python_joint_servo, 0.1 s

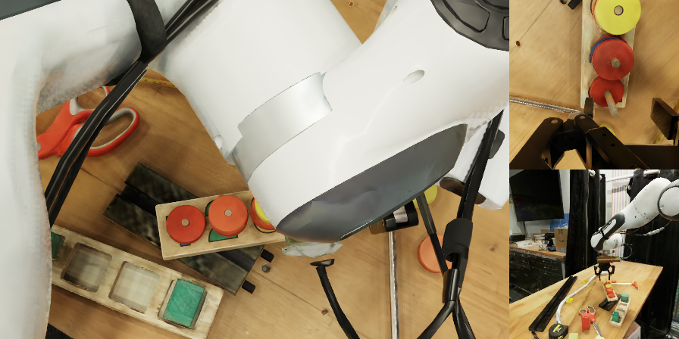R joints 6 29 -17 -99 12 125 21, 650 -103 57, -3 2 -100, 61 79 0, 54. Camera 461 -134 677, 20 17 -96, 64 -76 0
arm.servo_j([0.105, 0.503, -0.305, -1.730, 0.206, 2.179, 0.373])
arm.gripper.move(0.054)

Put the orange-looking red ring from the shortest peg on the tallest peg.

arm.servo_j([0.173, 0.377, -0.328, -1.887, 0.140, 2.188, 0.456])
